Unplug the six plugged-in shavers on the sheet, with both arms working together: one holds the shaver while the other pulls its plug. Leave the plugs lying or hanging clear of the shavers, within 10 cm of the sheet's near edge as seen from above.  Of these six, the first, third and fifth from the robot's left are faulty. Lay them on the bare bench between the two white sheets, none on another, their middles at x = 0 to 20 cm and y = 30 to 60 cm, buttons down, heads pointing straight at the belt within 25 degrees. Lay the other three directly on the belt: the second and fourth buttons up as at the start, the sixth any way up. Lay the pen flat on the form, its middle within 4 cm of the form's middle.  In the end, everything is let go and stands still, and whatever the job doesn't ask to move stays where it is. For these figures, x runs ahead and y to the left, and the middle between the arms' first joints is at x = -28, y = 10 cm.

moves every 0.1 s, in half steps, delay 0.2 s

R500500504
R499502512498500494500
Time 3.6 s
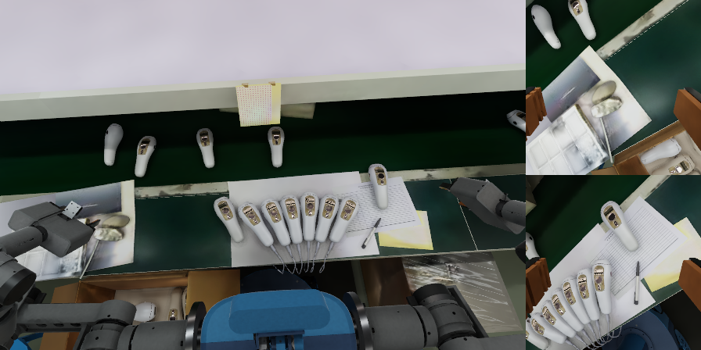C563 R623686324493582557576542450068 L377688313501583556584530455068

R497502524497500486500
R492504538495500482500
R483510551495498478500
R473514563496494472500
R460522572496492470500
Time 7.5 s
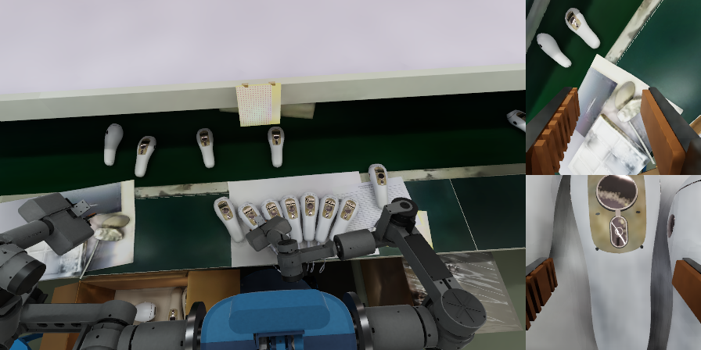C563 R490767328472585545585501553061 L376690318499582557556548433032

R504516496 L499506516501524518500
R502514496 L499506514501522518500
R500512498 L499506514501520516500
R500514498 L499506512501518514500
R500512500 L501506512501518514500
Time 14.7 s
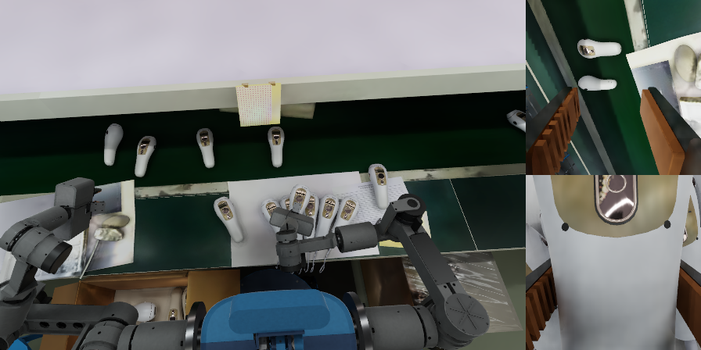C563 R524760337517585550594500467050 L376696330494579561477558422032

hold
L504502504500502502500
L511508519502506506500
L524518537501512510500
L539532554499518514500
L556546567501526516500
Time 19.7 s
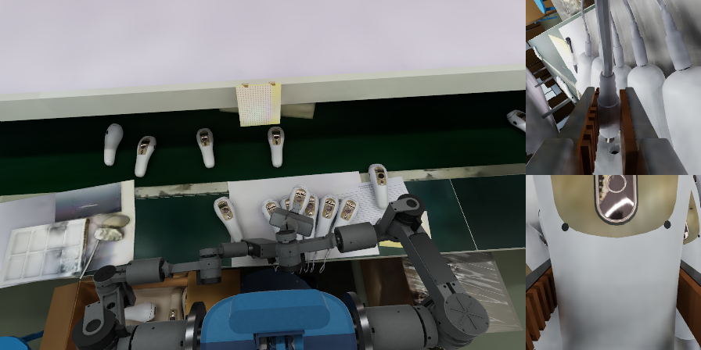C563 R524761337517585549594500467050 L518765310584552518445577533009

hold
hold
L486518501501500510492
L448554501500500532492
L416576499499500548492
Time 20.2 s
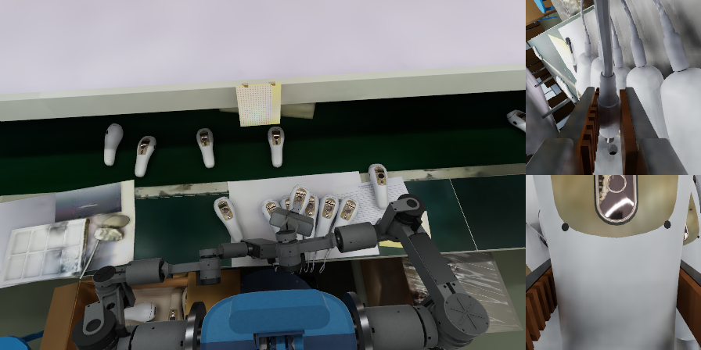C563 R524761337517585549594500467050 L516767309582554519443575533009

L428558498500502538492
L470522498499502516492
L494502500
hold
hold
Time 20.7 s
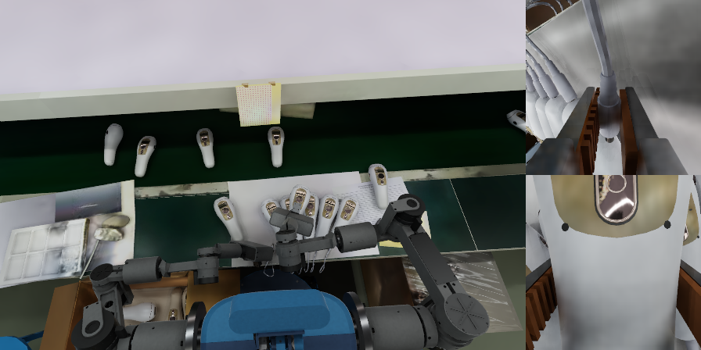C563 R524761337517585549594500467050 L503778309566573517426559533009

hold
L496492500500500500526
L490482499500500500526
L488478499500500500509
L488476499
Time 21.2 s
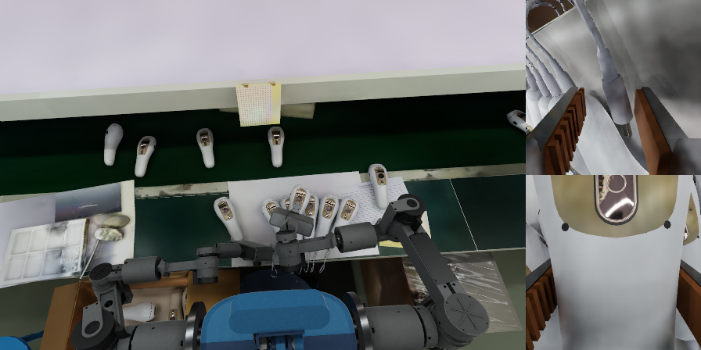C563 R524761337517585549594500467050 L502776309566573517426559533034

L488476501
L490482501
L494492500
hold
hold
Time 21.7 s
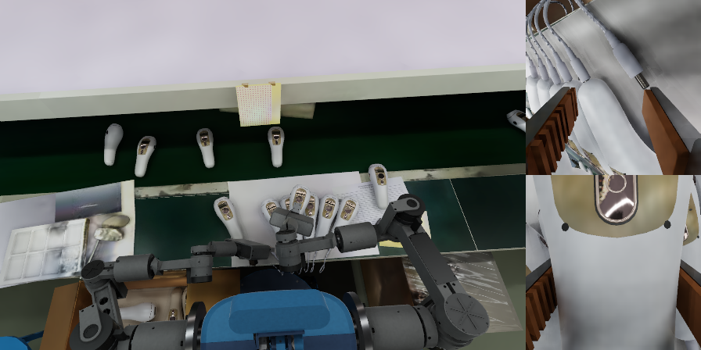C563 R524761337517585549594500467050 L500771309566573517426559533034

hold
L498498504
L489494509496498500500
L479486519490494499500
L475474527486492497500
L474460533484492495500
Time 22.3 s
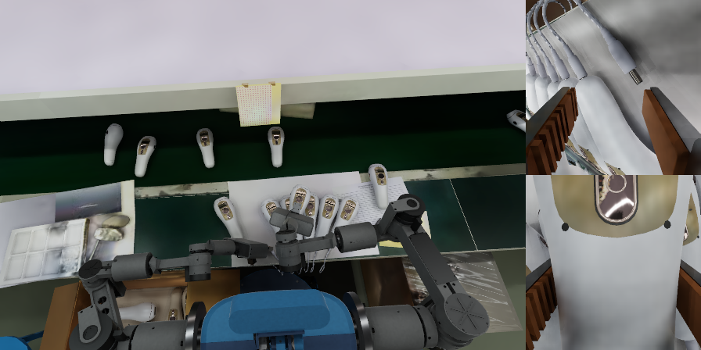C563 R524761337517585549594500467050 L497770310566574516425560529034

L476450533484492493500
L480442531487490489500
L484440527489490489500
L489448521493492490500
L495466514496496494500
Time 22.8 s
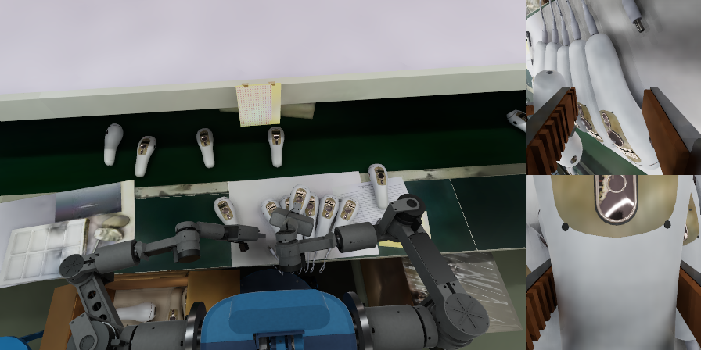C563 R524761337517585549594500467050 L492756318570571511429568515034

L498488506
hold
hold
hold
hold
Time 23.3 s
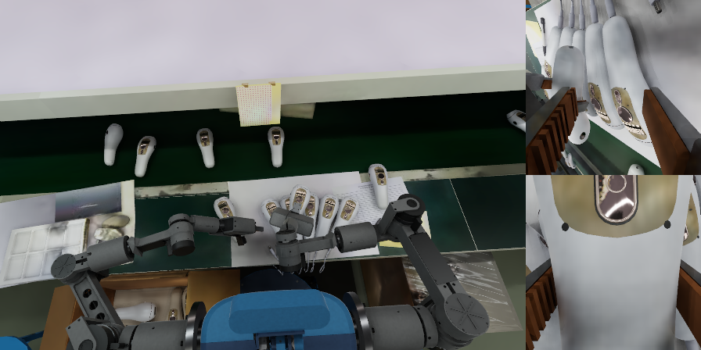C563 R524761337517585549594500467050 L491752320572569512430571512034

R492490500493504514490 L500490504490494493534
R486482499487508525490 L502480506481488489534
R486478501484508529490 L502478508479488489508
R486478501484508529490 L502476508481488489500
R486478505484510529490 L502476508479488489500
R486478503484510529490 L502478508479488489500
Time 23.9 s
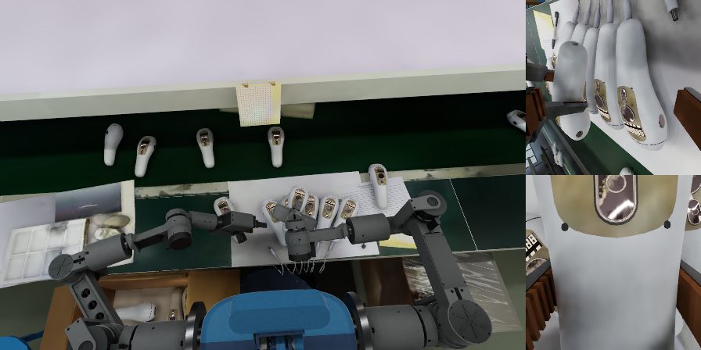C563 R521757337501592539591515461050 L491748321576564508436577495068

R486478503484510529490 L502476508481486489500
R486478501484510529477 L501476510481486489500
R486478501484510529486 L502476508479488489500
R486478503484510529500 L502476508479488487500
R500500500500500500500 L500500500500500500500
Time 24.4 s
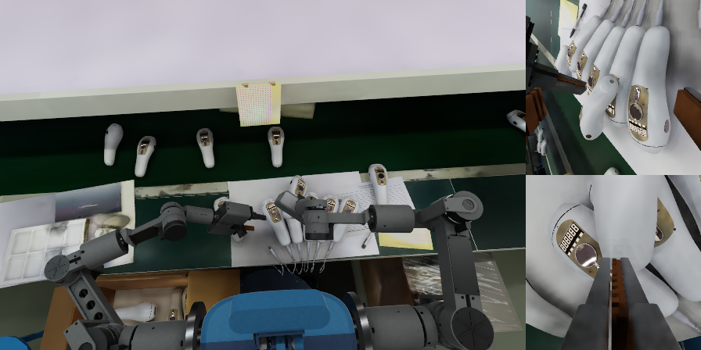C563 R516751337478594526580533449000 L492741324582557506447580472068

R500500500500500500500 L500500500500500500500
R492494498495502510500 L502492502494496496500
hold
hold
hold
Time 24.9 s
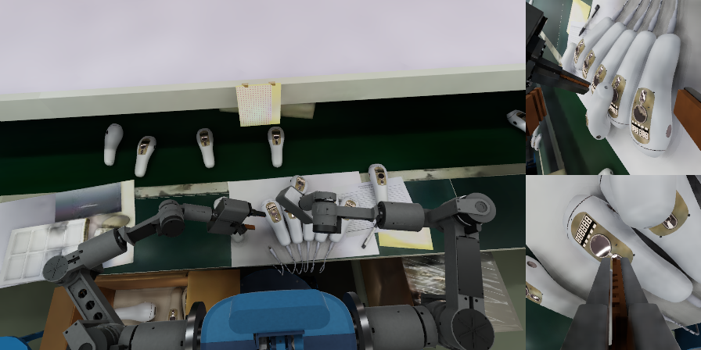C563 R515749337472593524577536447000 L492740324584555506450580467068

hold
R505502510498498496540
R511504519496494492540
R513506521494492492538
R513506523494494492520
R513506523494494492500
R513506521494492492500
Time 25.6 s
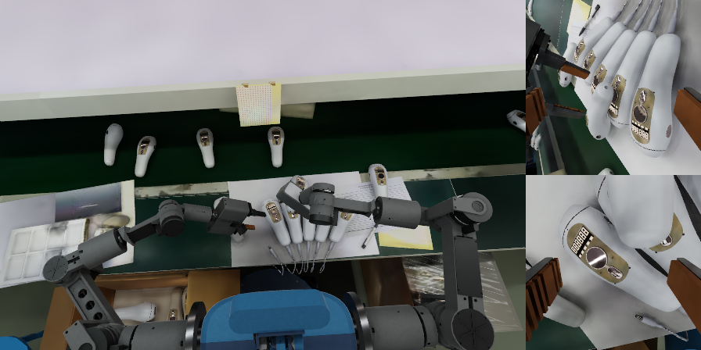C563 R518750342477595519581530450060 L492740324584554506450580467068

R511506521496494492500
R507504512496496496500
R507504512496496496500
R509504517496496494500
R507504514496494494500
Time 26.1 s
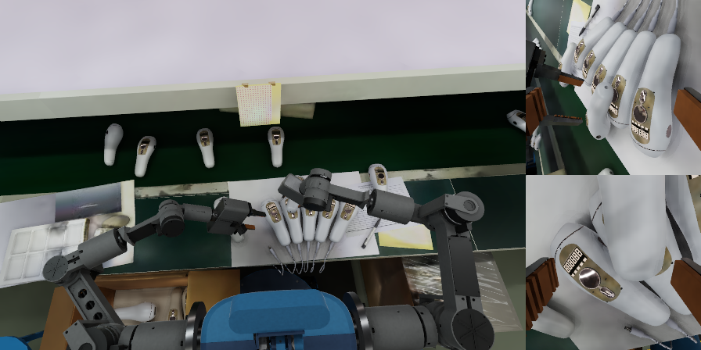C563 R521751348482597515586523453060 L492740324584554506450580467068

R507504510498494496500
R505504510498496496500
R505504510496498496500
R504502508496498496500
R506502508498496496500
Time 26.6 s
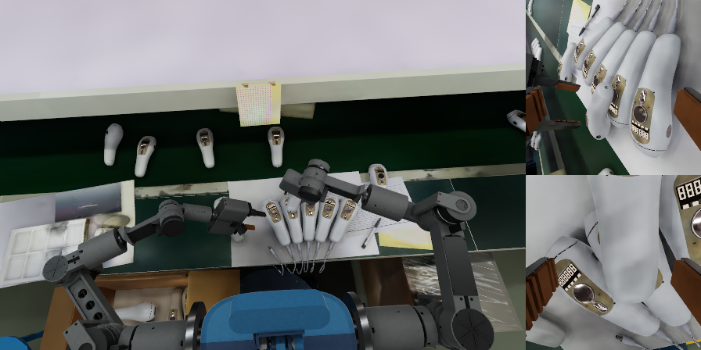C563 R523752351486598512588518456060 L492740324584554506450580467068

R504502506
R504502506498498498500
R504502506
R502502506498498498500
R504502504
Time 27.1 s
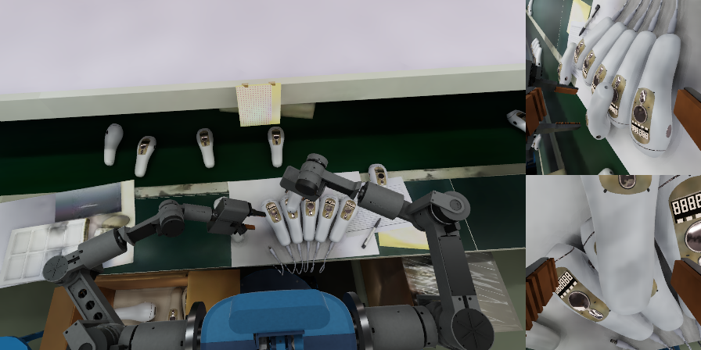C563 R524752353488599510590515458060 L492740324584554506450580467068

R502502502500498498500
R502502504
hold
R502502502498498498500
R504502504
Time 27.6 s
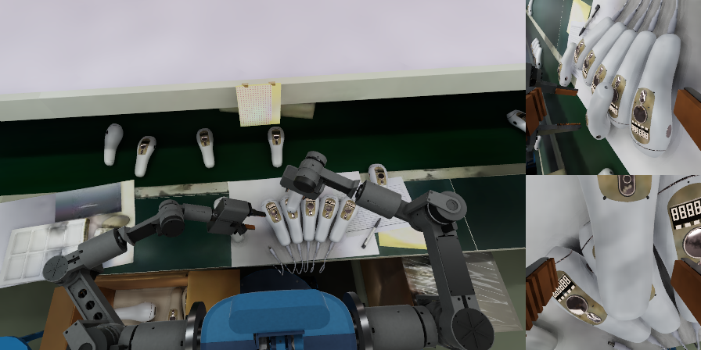C563 R525753354489599509590513459060 L492740324584554506450580467068

hold
R502500502500498498500
R502502504
R502502504498498498500
R502502504
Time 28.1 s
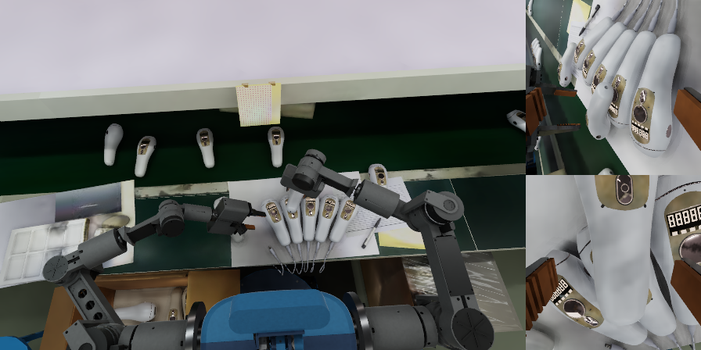C563 R525753355491599508591512460060 L492740324584554506450580467068

R502500502
R502500502500498498500
R502502502
hold
hold
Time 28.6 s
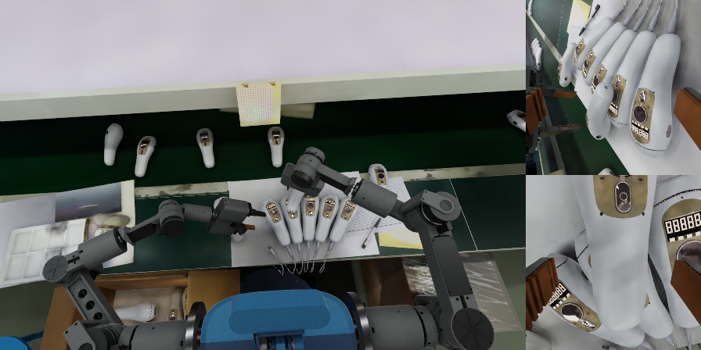C563 R526753356492599508592510461060 L492740324584554506450580467068

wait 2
R500510502498498498500
R500518502498496496500
R498522500500498496500
R498522500
R500518502500498498500
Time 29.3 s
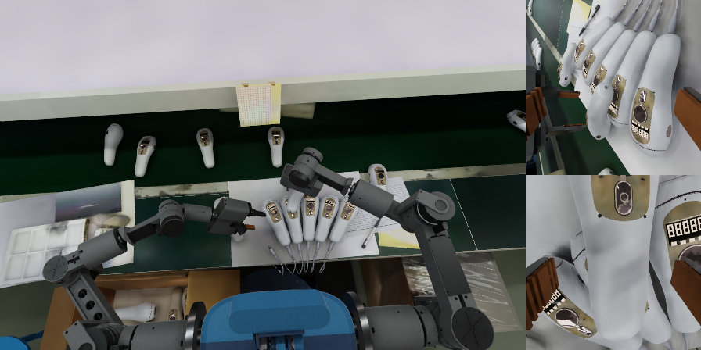C563 R526757357495600507593507463060 L492740324584554506450580467068

R500516502
R500516500
R500514500
R500512500500500498500
R500512500
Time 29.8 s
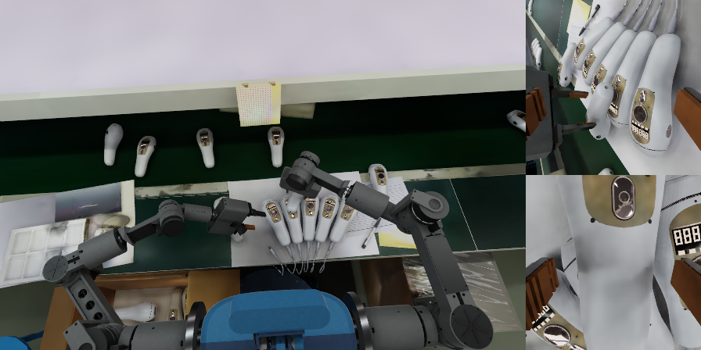C563 R526761357496600507593507464060 L492740324584554506450580467068

R498510500
R500510502
R500508502
R500508500500498498500
R500508500
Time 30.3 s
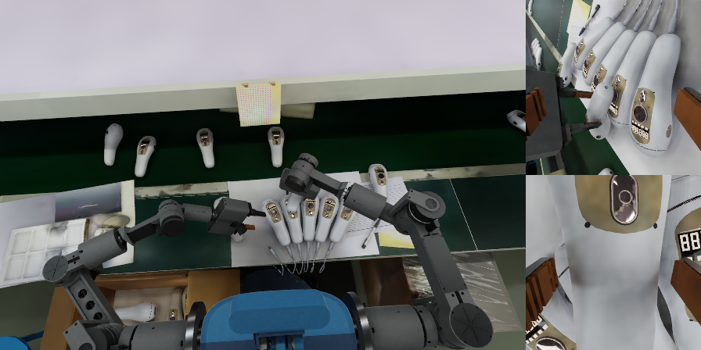C563 R526764357497600507593506464060 L492740324584554506450580467068

R498506500
R498504500
R500504500
R500506500
R500506500
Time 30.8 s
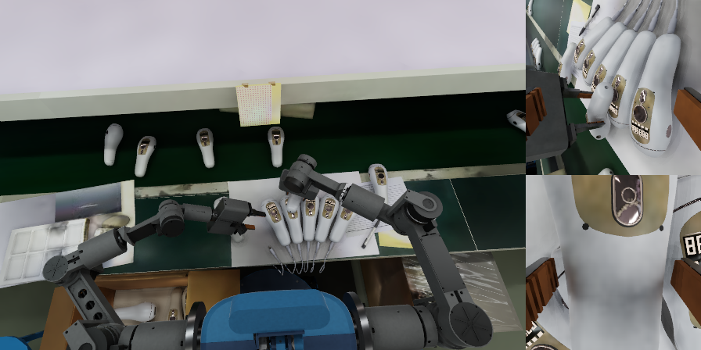C563 R526765357497600507593505465060 L492740324584554506450580467068

R500504500
R500504500
R500504502
R500504502
R500506500
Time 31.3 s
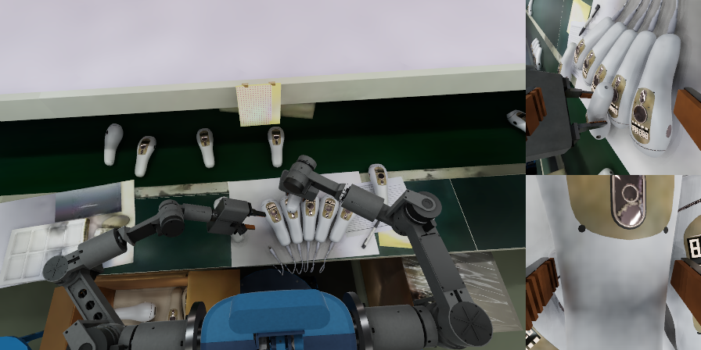C563 R526767357497600507593505465060 L492740324584554506450580467068

R498506500500498498500
R500504500
hold
hold
hold
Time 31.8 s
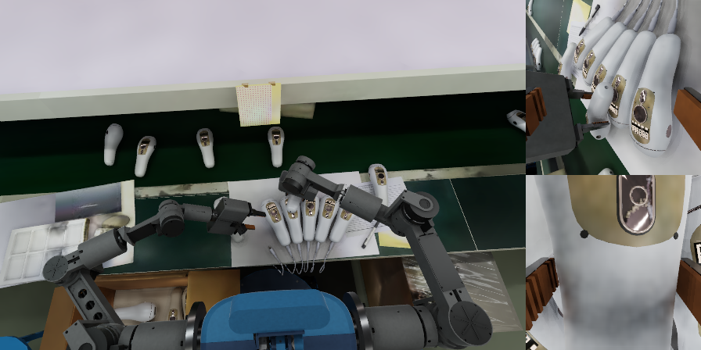C563 R526768357498600507594504466060 L492740324584554506450580467068

hold
R500500500500500500460
R500500500500500500460
R498500500500500500460
R500500500500500500460
R500500500500500500460
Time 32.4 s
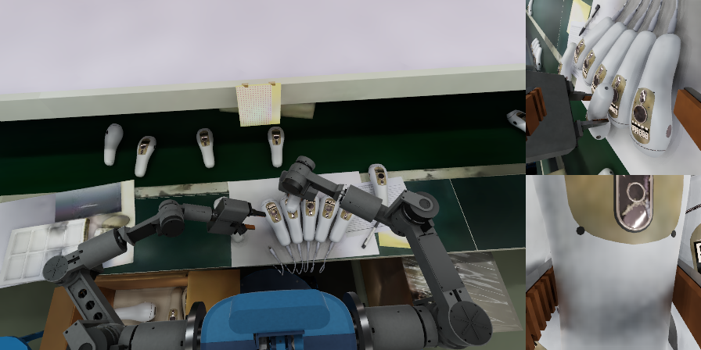C563 R526768357498600507594504466050 L492740324584554506450580467068

R498488498
R496476496
R496472496
R494474496
R494474496
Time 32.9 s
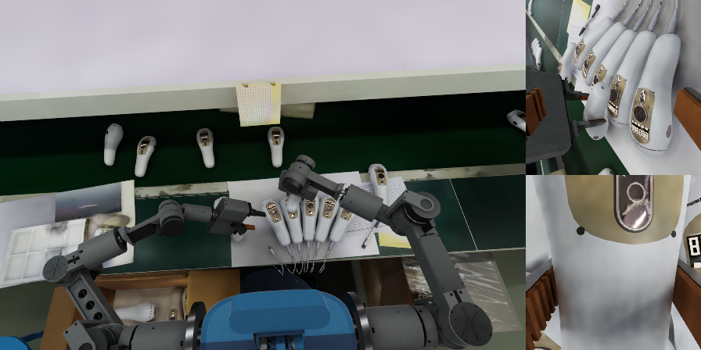C563 R526764357498600507594504465050 L492740324584554506450580467068

R494472496
R494472496
R496476496
R498488498
hold
